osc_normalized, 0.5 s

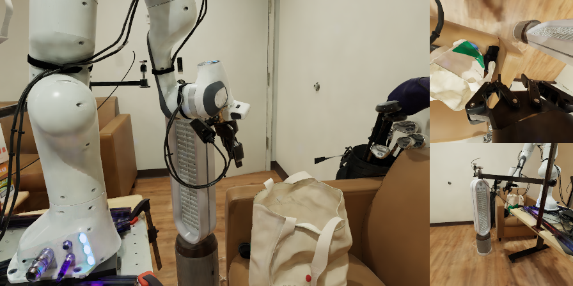R 451 243 154, 27 15 -95, -4 99 14, 57. Camera 118 -634 507, 27 92 -29, 95 -30 -3

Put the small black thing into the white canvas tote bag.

[0.003, -0.157, -0.303, 0.039, -0.017, -0.154, -0.30]
